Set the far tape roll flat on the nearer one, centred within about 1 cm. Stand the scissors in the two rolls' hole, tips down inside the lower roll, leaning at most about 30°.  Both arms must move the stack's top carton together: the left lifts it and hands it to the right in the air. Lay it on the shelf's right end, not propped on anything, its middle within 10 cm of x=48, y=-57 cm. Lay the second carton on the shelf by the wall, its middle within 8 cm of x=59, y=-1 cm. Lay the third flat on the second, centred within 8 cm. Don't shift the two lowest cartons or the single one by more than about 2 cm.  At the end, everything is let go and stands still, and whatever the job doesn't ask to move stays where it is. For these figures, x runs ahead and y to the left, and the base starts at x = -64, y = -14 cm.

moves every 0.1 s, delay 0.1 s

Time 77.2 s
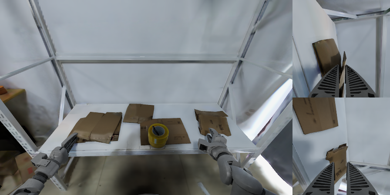C532 R600645377527537589511407535037e611588231 L389651378512507599511401506017e398590232 E500533

L500501500499500500484
L500496501
L500491500
L502479500
L503469501501500499490
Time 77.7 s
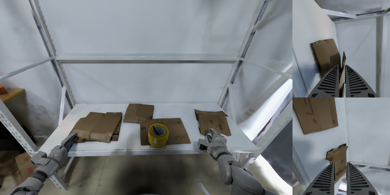C532 R600645377527537589511407535037e611588231 L389649379512508599512401507016e398590230 E500533

L513464506503500496490
L522461511505500493490
L524463512506500492490
L521467511505500493490
L514477508504500495490
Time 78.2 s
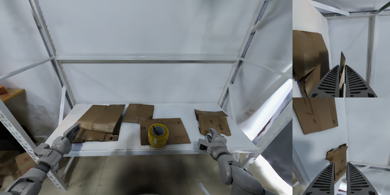C532 R600645377527537589511407535037e611588231 L398633383513502599504400501015e400590225 E500533

L508484506503499496490
L503491503502499497490
L502494502
L500496501
L500496501
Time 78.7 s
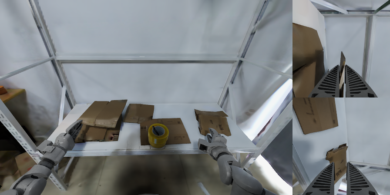C532 R600645377527537589511407535037e611588231 L401629384513499599500400499015e401592224 E500533

L500496501
L500496501
L501498500
L501498500
hold
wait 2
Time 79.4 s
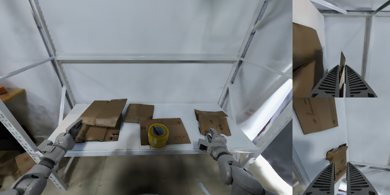C532 R600645377527537589511407535037e611588231 L401628384513498599499400498015e402592225 E500533

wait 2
L502500502e500500502
L508502508e501502506
L516503516501499498490e502505513
L524504523501498497490e504507519
L530506527501497496490e506508524
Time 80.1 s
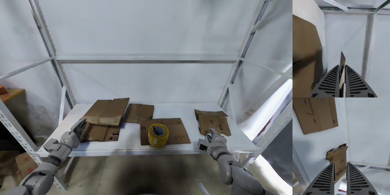C532 R600645377527537589511407535037e611588231 L407629388512497599497400498015e403593228 E500533

L536506530501497496490e507509528
L540507531500497497490e508508532
L544508530500497498490e510508535
L547509527499497498490e511507536
L548510523498497500490e512505536
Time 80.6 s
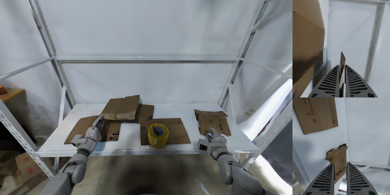C532 R600645377527537589511407535037e611588231 L431635402509498600490401499015e407598242 E500533

L546510519498497502490e513503536
L543510514498497503490e513502535
L538509509498497504490e513500532
L532508505498497505490e512499529
L526507502499498506490e510498526
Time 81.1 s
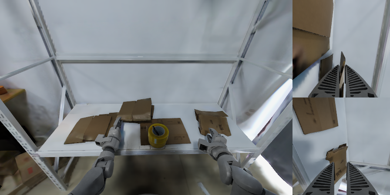C532 R600645377527537589511407535037e611588231 L457644406505504600493400504015e414599258 E500533

L520506500499498507490e509497522
L513505500499498506490e507497517
L507502500499499505490e505498512
L503500500500499503490e502498507
Le501499504
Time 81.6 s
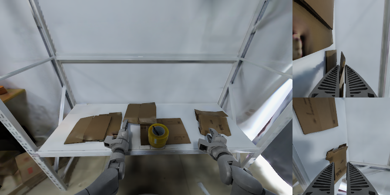C532 R601645377527537589511407535037e611588231 L466647405503507600501400507015e418599267 E500533

L499498501
hold
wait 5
L500506503
L501511505
L503509504
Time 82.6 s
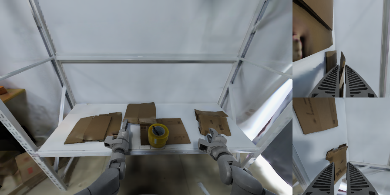C532 R601645377527537589511407535037e611588231 L466649406502506600502400506015e419599268 E500533

L503509504498501500518
L503512505495501500518
L502514506494500499517
L501509504496500499500
L502510503490500499500
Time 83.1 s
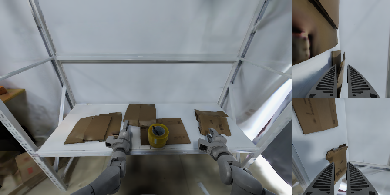C532 R601645377527537589511407535037e611588231 L466654408502512599502401512032e420598271 E500533

L502514503483500499500
L500508501483500499500
L499507497485500499500
L499491480492500499500
L499475466
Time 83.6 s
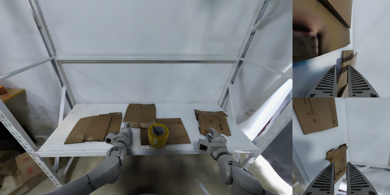C532 R601645377527537589511407535037e611588231 L467661408502536593501407536032e416594274 E500533

L500466465
L499462472
L499468484
L499479490
L500490495
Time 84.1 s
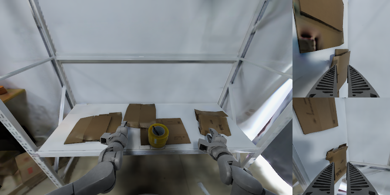C532 R601645377527537589511407535037e611588231 L466645395503538593500407538032e406591268 E500533

L500495498
hold
hold
hold
hold
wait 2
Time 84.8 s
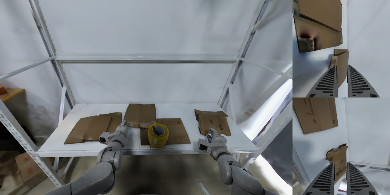C532 R601645377527537589511407535037e611588231 L466643394503538593500407538032e405590268 E500533

hold
hold
hold
hold
hold
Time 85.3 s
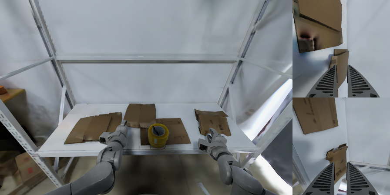C532 R601645377527537589511407535037e611588231 L466643394503538593500407538032e405590268 E500533

hold
hold
hold
hold
hold
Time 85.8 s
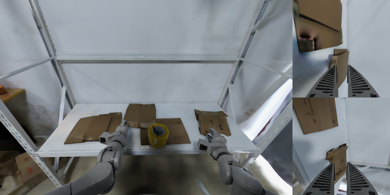C532 R600645377527537589511407535037e611588231 L466643394503538593500407538032e405590268 E500533

done
